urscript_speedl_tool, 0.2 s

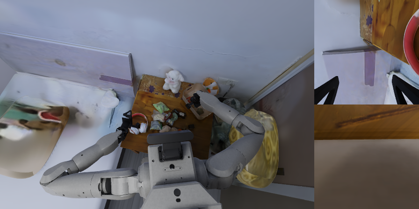R 327 1321 550, 9 99 6, -53 0 85, 46. L -229 1193 404, 22 43 88, -9 90 -42, 79. Camera 1375, -1 92 38, 100 2 0

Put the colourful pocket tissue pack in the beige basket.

speedl(in_tool([0.004, -0.001, 0.013, 0.00, 0.00, 0.00]), a=5) # right
rq_move(139) # right
speedl(in_tool([0.000, 0.000, 0.000, 0.00, 0.00, 0.00]), a=5) # left
rq_move(27) # left
